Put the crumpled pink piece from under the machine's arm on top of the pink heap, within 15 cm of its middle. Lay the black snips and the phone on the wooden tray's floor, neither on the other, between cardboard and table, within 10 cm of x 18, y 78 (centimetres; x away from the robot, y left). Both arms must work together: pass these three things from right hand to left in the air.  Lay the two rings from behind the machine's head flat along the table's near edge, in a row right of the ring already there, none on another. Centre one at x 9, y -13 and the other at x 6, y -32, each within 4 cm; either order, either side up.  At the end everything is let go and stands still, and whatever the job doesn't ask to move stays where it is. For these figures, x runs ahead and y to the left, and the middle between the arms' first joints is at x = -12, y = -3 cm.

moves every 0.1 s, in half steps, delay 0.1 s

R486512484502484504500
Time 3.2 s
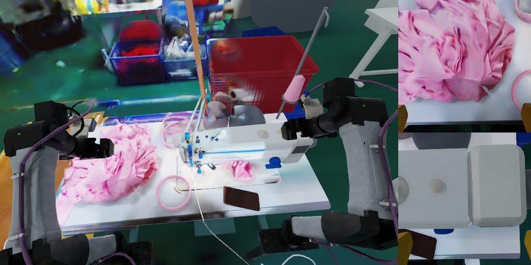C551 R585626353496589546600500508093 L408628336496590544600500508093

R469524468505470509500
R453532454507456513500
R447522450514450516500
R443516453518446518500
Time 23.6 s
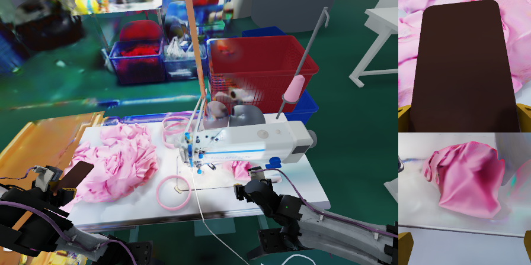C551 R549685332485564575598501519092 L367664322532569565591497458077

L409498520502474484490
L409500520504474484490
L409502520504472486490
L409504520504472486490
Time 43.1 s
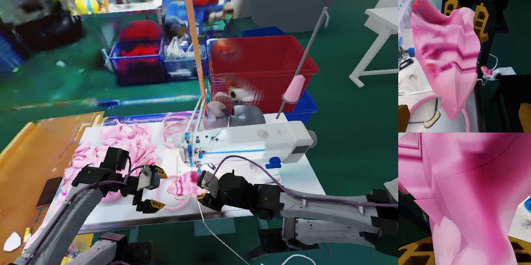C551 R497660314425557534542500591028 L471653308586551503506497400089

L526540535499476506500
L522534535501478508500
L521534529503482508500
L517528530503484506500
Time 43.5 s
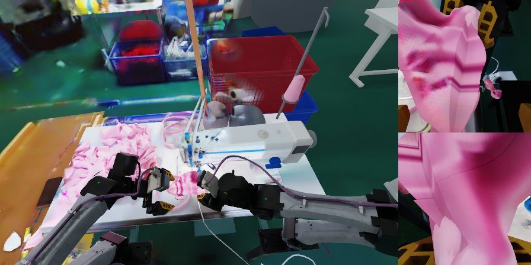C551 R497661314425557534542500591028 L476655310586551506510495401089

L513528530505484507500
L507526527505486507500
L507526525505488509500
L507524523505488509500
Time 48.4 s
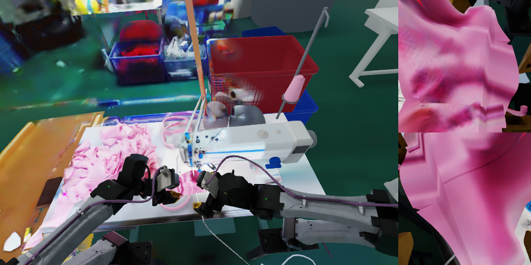C551 R497660314425557534541500591092 L480659314584553514517499401037

R548512518502514504500 L442494496496496502490
R550524524505528507500 L417494501498488504490
R535542528507538509500 L413490500502488504490
R512550534511548509500 L419490505502486504490
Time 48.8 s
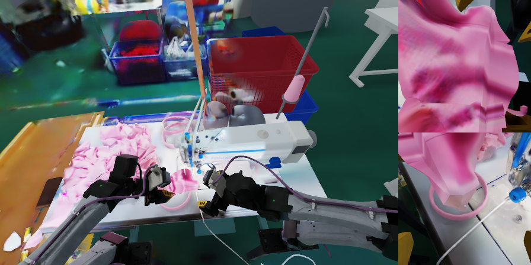C551 R503662316427554541548499588092 L469660316581555520526496404037

R502546538512554515500 L422492511501482506490
R503538547514558520500 L424494516501480506490
R512534554515562524500 L423496520501478506490
R520530557517562526500 L423496524501476506490
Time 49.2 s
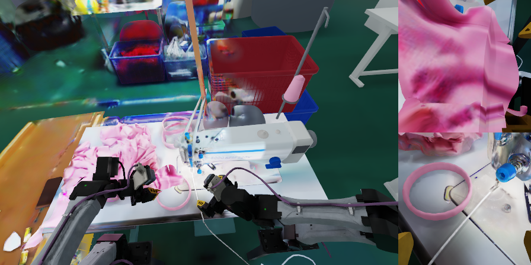C551 R503671320437551559565494575092 L455661319576557532541496409037

R526530557519562526500 L425498526499476506490
R532528556519562526500 L424498530499474506490
R536528554521562527500 L424496534499472506490
R540526553521560525460 L423496538497468506490
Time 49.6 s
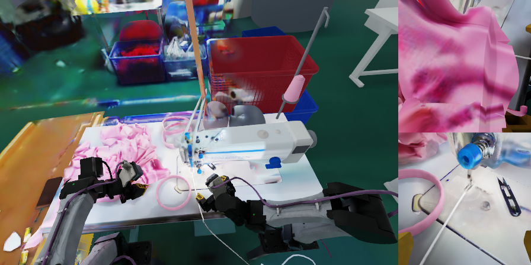C551 R506678327451542577583493556092 L443663325568559544556497418037

R545530549521560525460 L423496542497466508490
R549528548522558523472 L420498547497462510490
R553528546524558523493 L413498555497458510490
R555524544522554521500 L408498562497454512490
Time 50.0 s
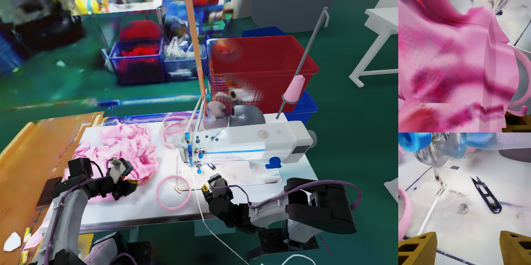C551 R510686334471531590594493533047 L431664330558561554571495430037

R552520540522550519500 L404496566497452512490
R543504531516540518500 L402494567497450512490
R530494519512528515500 L399492571497446512490
R519488512511518513500 L397492573497444512490
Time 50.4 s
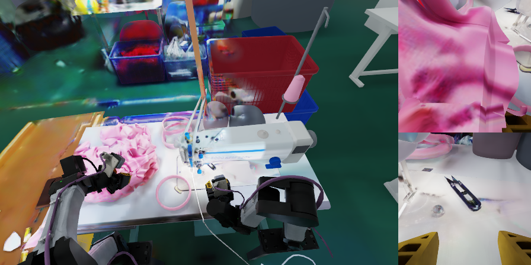C551 R514688337482526595598495520047 L422665337546564562583494445037

R517494508507514509500 L395490575497442512490
R517500506506514505500 L393488576497440512490
R519504506504512502500 L391486578497438512490
R515506506504510500500 L391482578499438512490
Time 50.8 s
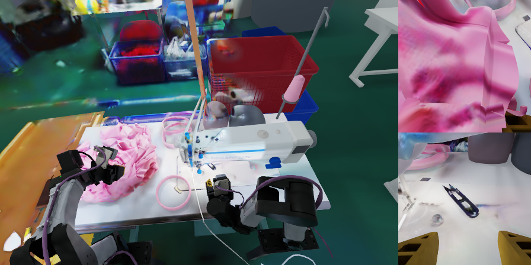C551 R515687338485522596599498516047 L409667347527568568595493469037

R512504503502506500500 L391482576499438512490
R506502501 L395480573499440512490
L400480569501444512490
L408480566501448512490
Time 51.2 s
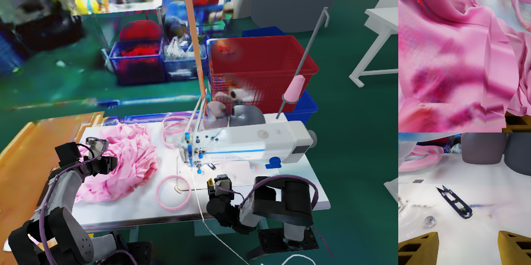C551 R516687339488521597599498513047 L398668355510571569600493493037

L413482561503450512490
L419486557503456512490
L423490556503458512490
L429496554503464512490
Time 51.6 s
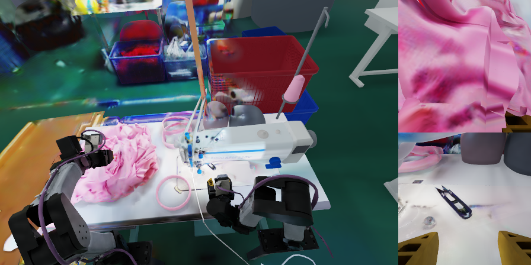C551 R516687339488521597599498513047 L391670360499573568599494508037

L436500553505468513490
L442506550507472513490
L446510548507476513490
L452510547509480513490
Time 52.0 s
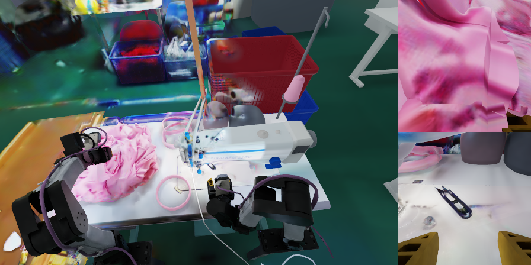C551 R516687339488521597599498513047 L386676365492575565598494519037

L457506545509484513490
L461500542511486513490
L466492534509488513490
L468492531509488513490
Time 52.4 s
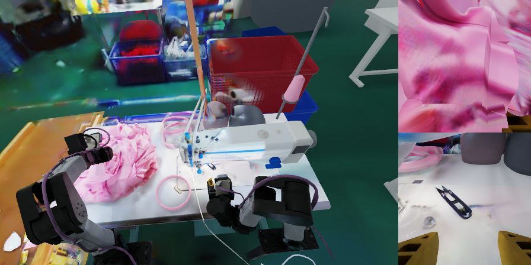C551 R516687339488521597599498513047 L385679367490575566598494521037

L471496529507490513490
L471502529507490511490
L471506527505490511490
L471506525505490511490
